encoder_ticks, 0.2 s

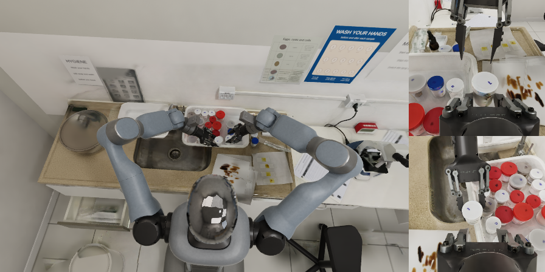R joints -102 -57 58 99 90 -15 -38, 492 -83 157, 12 49 -86, 98 -21 1, 50. L joints 118 66 -60 -89 -93 -11 42, 483 -32 107, -5 -75 -66, -100 7 0, 35. Camera -110 22 1268, 48 2 -88, 6 -100 1
892,1405,2711,3178,3067,1879,1618,50,3393,2800,1367,1030,995,1918,2524,35

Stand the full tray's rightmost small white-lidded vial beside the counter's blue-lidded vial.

914,1441,2699,3255,3202,1790,1798,50,3346,2689,1411,965,1039,1934,2505,15
